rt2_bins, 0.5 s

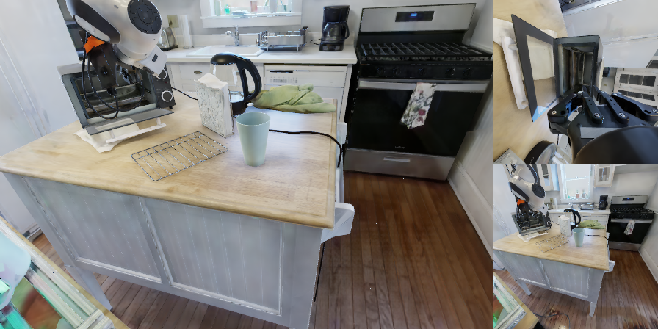R 530 228 219, 30 85 -43, 14 41 90, 22. Camera 25 -564 383, 70 47 -53, 53 -85 -5

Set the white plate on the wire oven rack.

0 134 153 139 128 129 127 192
